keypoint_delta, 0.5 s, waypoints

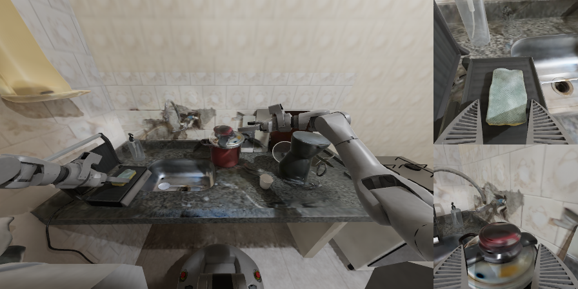R 166 264 675, -77 31 55, 59 2 81, 119. L -511 478 458, 8 77 64, 99 0 -12, 82. Base. Camera 548, 0 50 87, 100 0 0

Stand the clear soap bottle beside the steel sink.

R500500500498499496502500504 L499472515506500497494501498 B499500499
